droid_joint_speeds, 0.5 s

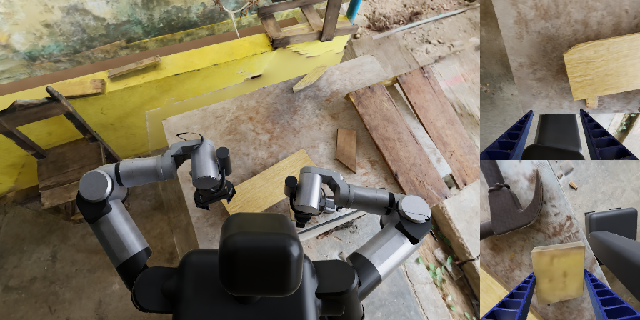R joints -65 -68 57 -132 -80 95 85, 254 -202 38, -4 -15 -99, -99 11 2, 65. L joints -95 61 -65 -117 109 90 -12, 262 91 142, -11 -4 -99, 36 -93 0, 66. Camera 20 1 1140, 37 2 -93, 1 -100 -1

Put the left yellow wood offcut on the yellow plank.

[-0.43, 0.21, 0.05, 0.63, -0.31, 0.08, 0.57, 0.76, 0.00, 0.00, 0.00, 0.00, 0.00, 0.00, 0.00, 0.37]
